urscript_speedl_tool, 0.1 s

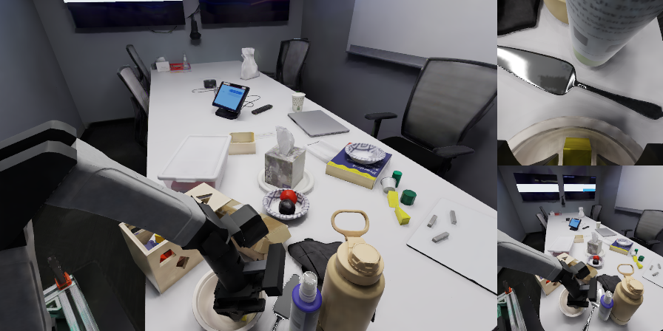R -43 534 287, 37 92 -8, -20 -1 -98, 43. Camera 561, -2 52 85, 100 4 0

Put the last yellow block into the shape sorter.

speedl(in_tool([0.000, 0.000, 0.000, 0.00, 0.00, 0.00]), a=5)
rq_move(183)
